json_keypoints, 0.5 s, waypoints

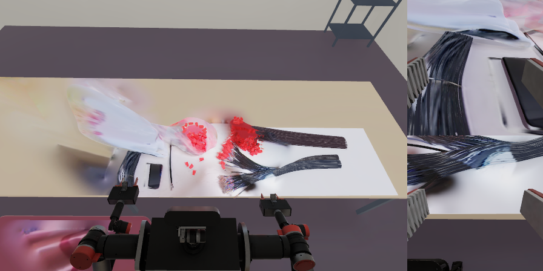R 309 -415 113, 77 -2 -64, 0 -100 3, 70. L 396 392 127, 94 -3 -35, -1 -100 4, 70. Camera -121 -21 1331, 57 -1 -82, 0 -100 2
{"right": {"points": [216.8, -412.2, 189.5, 309.4, -369.9, 111.7, 309.2, -459.8, 114.6]}, "left": {"points": [283.4, 394.9, 168.7, 395.1, 346.8, 128.3, 396.2, 436.7, 124.8]}}

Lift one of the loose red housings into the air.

{"right": {"points": [246.9, -378.5, 197.9, 323.3, -327.1, 116.1, 339.1, -380.2, 116.3]}, "left": {"points": [310.6, 329.2, 179.8, 410.1, 289.7, 119.0, 415.3, 344.8, 116.9]}}
